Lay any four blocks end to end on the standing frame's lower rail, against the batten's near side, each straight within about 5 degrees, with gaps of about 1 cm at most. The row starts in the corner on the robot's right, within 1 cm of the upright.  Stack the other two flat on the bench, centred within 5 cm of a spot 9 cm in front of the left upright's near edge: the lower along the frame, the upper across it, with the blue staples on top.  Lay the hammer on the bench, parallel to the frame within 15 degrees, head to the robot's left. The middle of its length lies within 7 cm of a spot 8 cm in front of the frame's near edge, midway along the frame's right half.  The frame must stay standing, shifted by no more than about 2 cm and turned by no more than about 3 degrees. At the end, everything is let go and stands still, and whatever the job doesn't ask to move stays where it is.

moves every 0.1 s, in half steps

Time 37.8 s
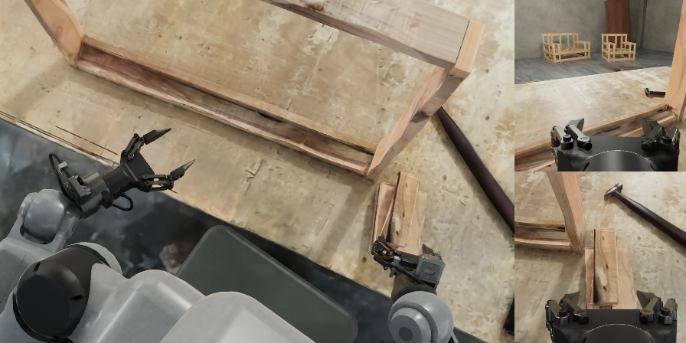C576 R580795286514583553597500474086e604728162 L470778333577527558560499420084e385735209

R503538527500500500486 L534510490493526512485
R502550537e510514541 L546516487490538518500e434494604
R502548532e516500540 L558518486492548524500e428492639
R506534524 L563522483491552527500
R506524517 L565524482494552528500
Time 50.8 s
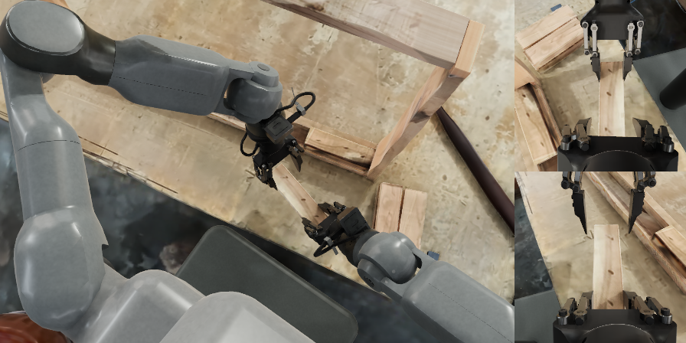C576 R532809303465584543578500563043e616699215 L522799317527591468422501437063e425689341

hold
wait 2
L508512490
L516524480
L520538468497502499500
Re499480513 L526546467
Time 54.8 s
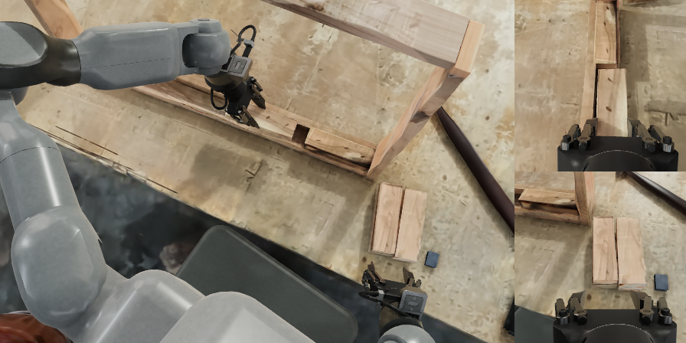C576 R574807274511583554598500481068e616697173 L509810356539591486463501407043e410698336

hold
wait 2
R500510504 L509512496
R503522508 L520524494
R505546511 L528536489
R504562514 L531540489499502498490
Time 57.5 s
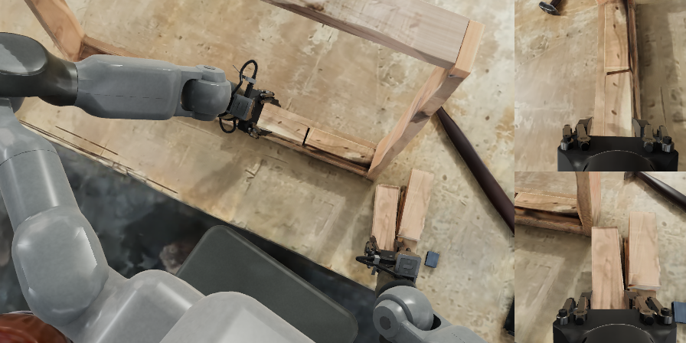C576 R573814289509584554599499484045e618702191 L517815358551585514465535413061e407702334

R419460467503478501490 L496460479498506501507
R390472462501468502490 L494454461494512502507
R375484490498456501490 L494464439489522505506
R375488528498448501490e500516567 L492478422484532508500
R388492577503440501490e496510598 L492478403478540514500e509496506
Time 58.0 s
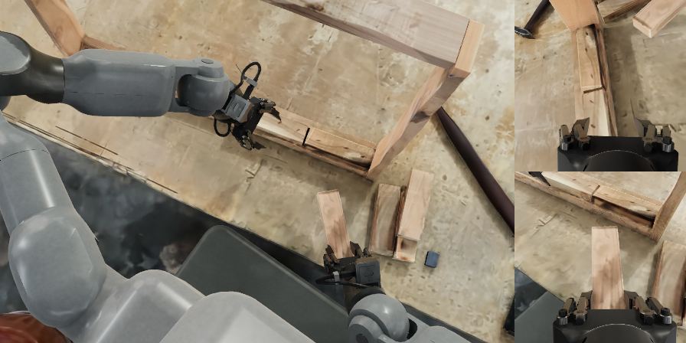C576 R545809288489584553598500520045e618702198 L515807343547588495447523418068e404697334

R401498605503438501490 L493474393476544518500e521498510
R413498601503440498490 L498466401479540516500
R414492591504444500490 L496468412482536516500
R435494558502460499490 L497476440488526510500
R459494540503474498490 L498484461493516507500
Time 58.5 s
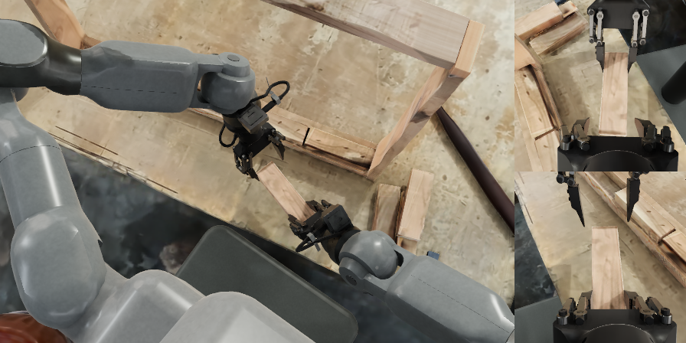C576 R525809305466584543580501561045e614699222 L513800322529591470424503435068e411696337

R479496519502488499490e488480536 L495494482496506505500
R494498509e494484520 L502498492
hold
hold
hold
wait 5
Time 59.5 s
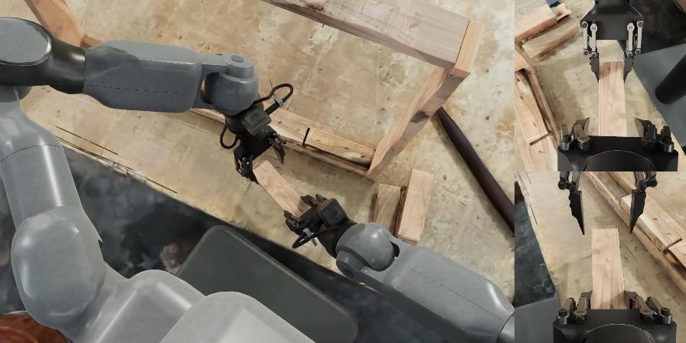C576 R523809307465583543578500563045e612697226 L513799320528591468423501437068e413695338

hold
L508510490
L516522480
L523536469
Re496482512 L526544462
Re495478515 L519540471
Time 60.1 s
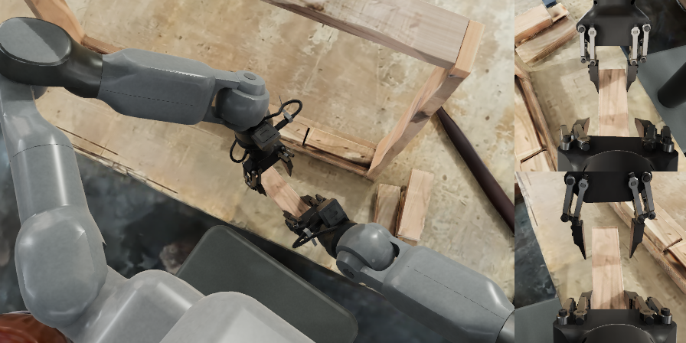C576 R523809307465583543578500563045e612696227 L518806314528591468422501437068e418699339

L511532481
L507518496500498500460
L502508499500500500460
L501502502499500498460
Re498488508 L500500500499500498460
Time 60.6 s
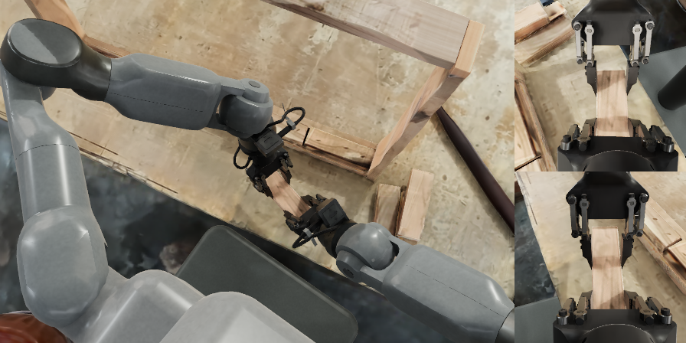C576 R523809307465583543578500563045e612695228 L519810313528591468423501437045e420701340

Re497488507 L500500500500500500460
L500500500500500500460
R501500502500500500526
R501500502500500500526
R500500500500500500523
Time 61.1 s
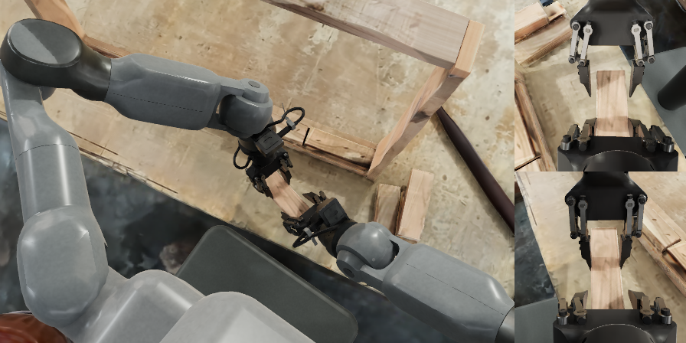C576 R523809307465583543578500563065e611694229 L519810313528590467423501437045e420701340

R501502497500500500508
hold
hold
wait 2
R504488495
R508476490
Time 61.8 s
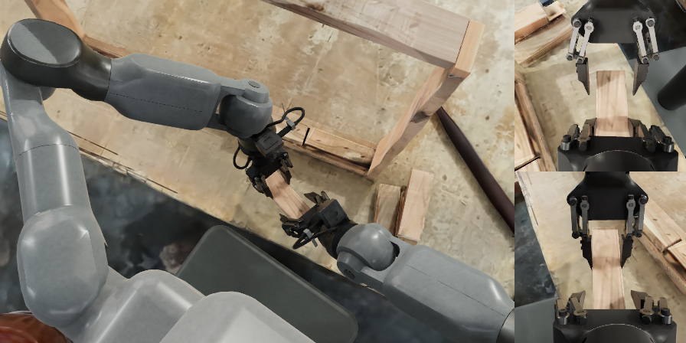C576 R523808306465583543577500563069e612693227 L519810313528590467423501437045e419700339

R522460483500504500507 L489498512500496500490
R535452477500508500507 L477496524500494500490
R561472480500522500505 L452494555500486500490
R579496482500534500500e518492436 L433494577500480500490
R601518475500546500500e518510424 L416498599501474502490e413500461
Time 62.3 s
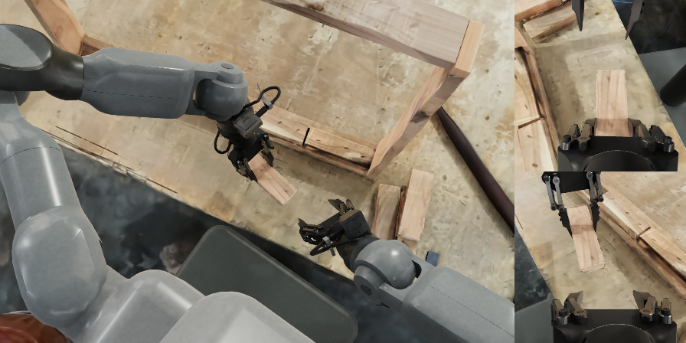C576 R537802302474583549587499548076e616689214 L508809325531590471430501428045e409699335

R616526473500554500500 L413500604501474502490e418504458
R626528466498558501500 L414500610502472499490
R626522464497556502500 L414502610502472499490
R626514464498556501500 L412502611500472500490
R629508464500556500500e500524412 L412502611500472500490
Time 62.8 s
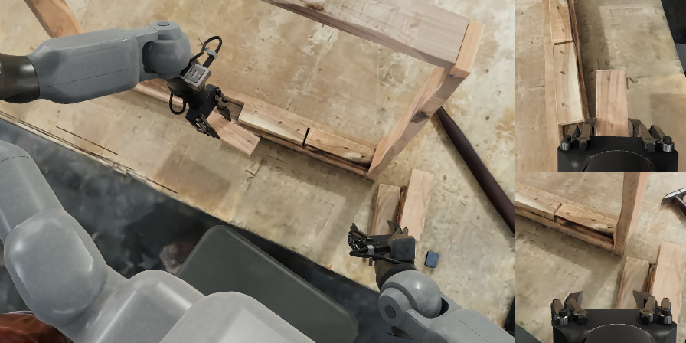C576 R568806296500583556600499502076e618693196 L486809351537591479448501414045e394699327

R616506466498552501500e498524423 L417502608500474500490
R606506469499548503500 L422502600500476500490e480510484
R573504481501532502500 L445502574500482500490e488512489
R549504487500520500500 L462502548500488500490
R523502495500510500500 L487498520
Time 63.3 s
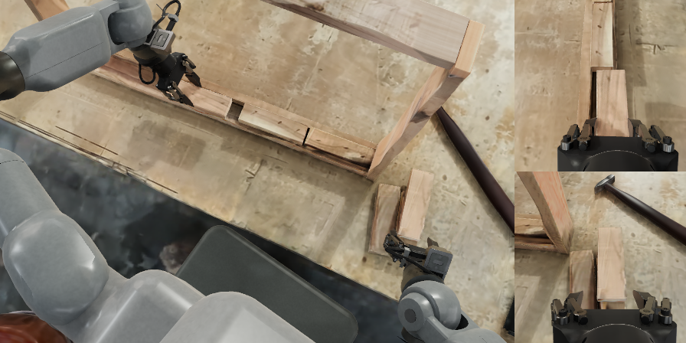C576 R588807291516583553596500472076e618696185 L472810369539591484462501408045e390700324

R509500499 L495498508
hold
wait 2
R503508505 L511510495
R506518513 L520522494
R510536527 L528536489500502500490
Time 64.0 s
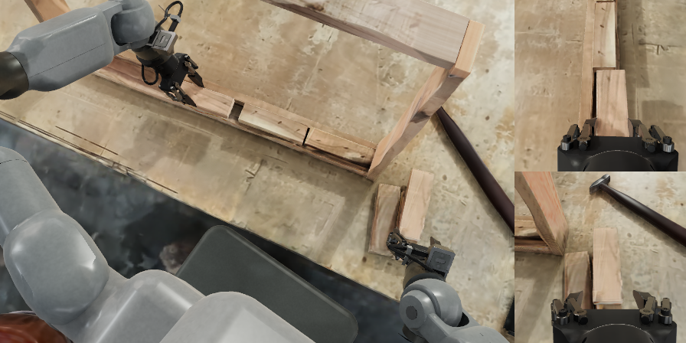C576 R590809292516583553596500471076e618697186 L474813369540590485462501407045e392701325

R512548537 L528542489
R510546534 L520536490
R505538526 L512526492
R501530516 L503516498500502500514
R500526512 L502508499500502500506
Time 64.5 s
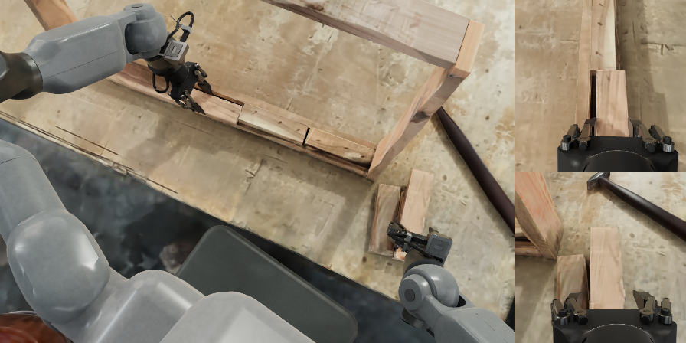C576 R592818299516583553596500471076e618700195 L478819368540590484461501408048e395703327

R498516508500500500460
R498508504500500500460
R498502501500500500460 L500498500511500498500
R498500501500500500460 L500492500522500493500
R498500501500500500460 L500488493530500488500
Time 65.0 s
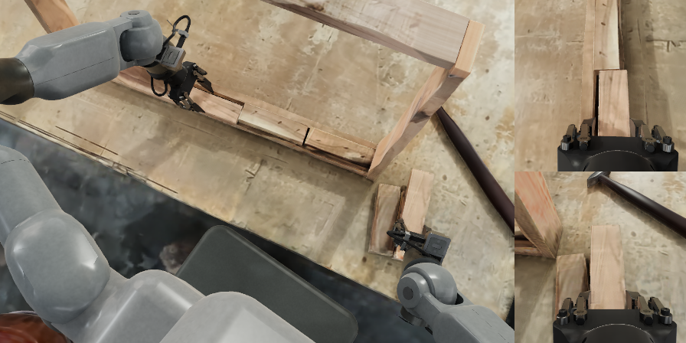C576 R592820299516583553596500471051e618701197 L478818369543590495462513408051e391702325

R499500503500500500460 L500486488533502485500
L502490489529502486506
L506492491526502488506
R498484497 L508498502513502494511
R497468492 L509500511502500499508
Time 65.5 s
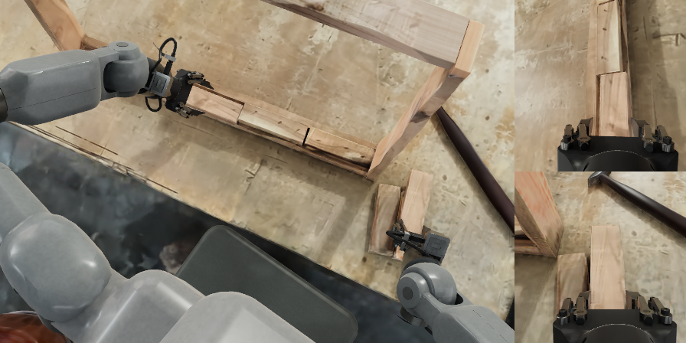C576 R591819299516584552596500471051e618701195 L479816370551585512463535414060e383699318

R489462479502494499490 L510498520500500500505
R481464467502488499490 L509498521
R449490443500476500490 L505500511
R426508433500466500490e495504437 L502498506
R392514451497456502490e496512472 L500486500
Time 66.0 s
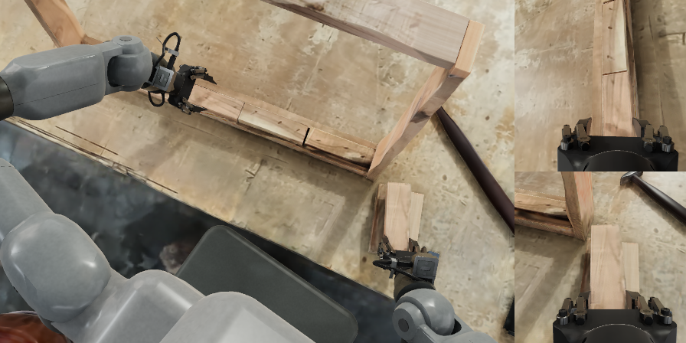C576 R578815289505583555600499492051e618699187 L480816372551585512463534414063e384700319

R374508479498454504490 L500474496
R367492522501454502490 L503460479499502503512
R365488545500456500490 L508454464496506505512
R363482565502456499490 L529464441494514509508
R364478569503458501490e487520616 L540478426491520515500
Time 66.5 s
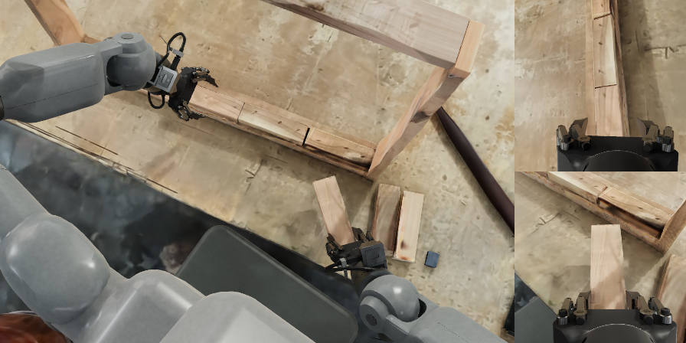C576 R546814295484584552596499529051e617701204 L482808363546589506456528415074e383698318

R365480568501458502490e479518616 L556482402490528521500e532522527
R364480566501458502490 L563478395490532525500e544528536
R373480565503460501490 L565474387490532525500
R380480561503462501490 L563470388492532524500
R415486545502472499490 L555470400495530522500
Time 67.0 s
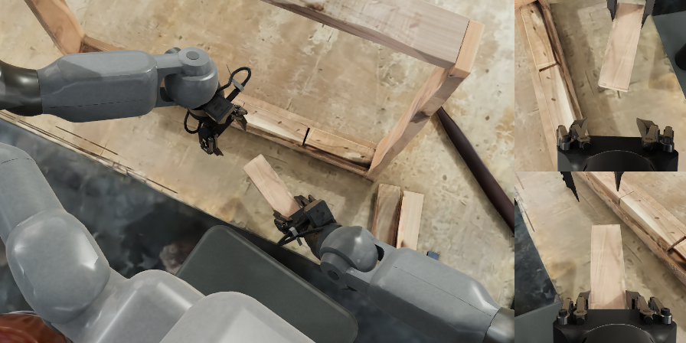C576 R516810308467584544581501559051e610703229 L495803337523597489431508428074e395703327

R445488533502482499490e471476569 L547472410498528518500
R476494515502492499490e482470542 L530480440499520513500
R493496507 L520488461498512508500
R503500501 L508496483500504504500
L503498493
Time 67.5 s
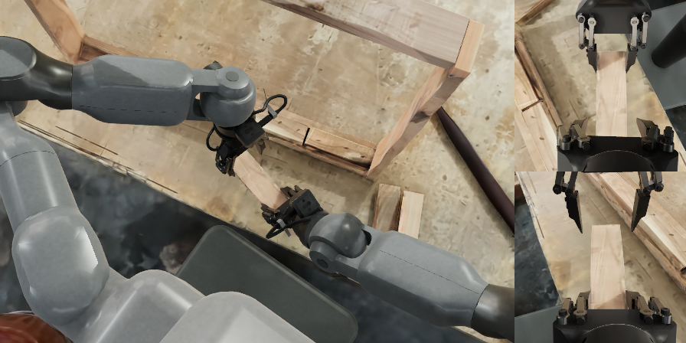C576 R511809311465583543577500563051e607700237 L501799325513598486423501437074e406704334

hold
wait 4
L509512492
L517524482
L525538469
Re494480513 L529546467
